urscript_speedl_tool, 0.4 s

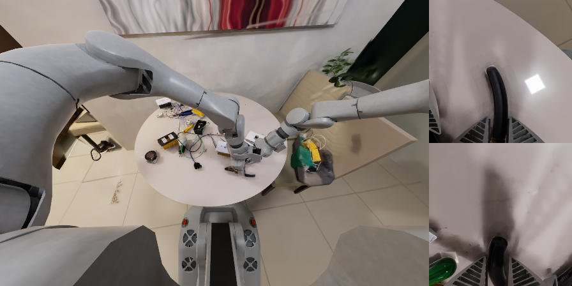R 179 605 357, -50 86 -6, 12 0 -99, 20. L 150 604 282, 27 96 -9, -31 0 -95, 17. Base. Head 0 51. Camera 625, 0 78 63, 100 1 0

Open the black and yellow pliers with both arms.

speedl(in_tool([-0.003, -0.008, 0.003, -0.03, 0.00, -0.07]), a=5) # right
rq_move(220) # right
speedl(in_tool([-0.001, 0.006, 0.000, -0.02, 0.01, 0.08]), a=5) # left
rq_move(228) # left
set_base([0.000, 0.000, 0.000])
set_head([0.00, 0.00])
